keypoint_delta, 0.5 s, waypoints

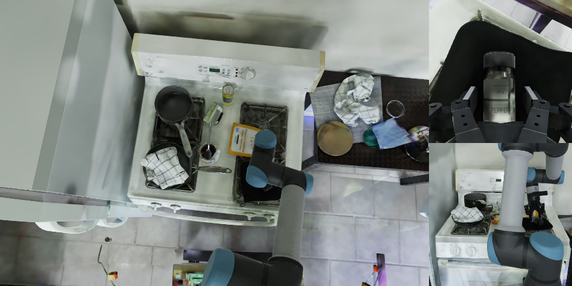R 210 1356 141, 10 92 -38, -91 -7 -40, 54. Camera 1597, 0 98 21, 100 0 0

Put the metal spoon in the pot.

R482427550482498491522502509
